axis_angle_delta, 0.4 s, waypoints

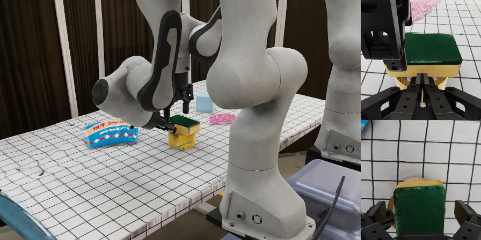R 430 59 95, 0 -1 -100, 3 -100 1, 85. L 399 115 70, 4 -82 -57, -100 -4 0, 2. Camera -432 933 549, 65 -67 -36, -72 -70 0

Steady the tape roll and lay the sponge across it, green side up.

right position: 1.2 -3.0 3.0; rotation: 0.07 0.04 -1.00 4.9; gripper: 8.5
left position: 0.0 0.8 0.9; rotation: 0.87 0.39 -0.29 0.3; gripper: 0.2
